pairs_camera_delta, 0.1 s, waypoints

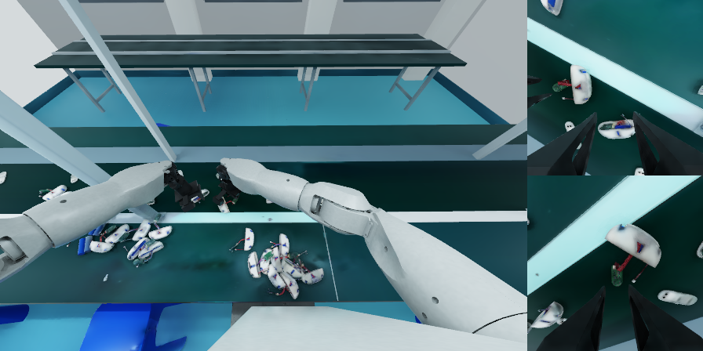R -146 97 825, -2 60 80, -84 -45 31, 34. L -306 120 774, 24 63 74, -88 46 -10, 55. Base. Head 0 54. Camera 791, 0 -58 -81

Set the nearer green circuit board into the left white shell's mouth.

R: position x=-2 y=-3 z=+8 rotation rx=+0.0 ry=-0.1 rz=+0.1 grip=-1 | L: position x=+0 y=+0 z=+0 rotation rx=-0.2 ry=+0.3 rz=+0.6 grip=+1 | base forward=+0 left=+0 turn_left=+0.0 | head pan=+0.0 tilt=+0.3
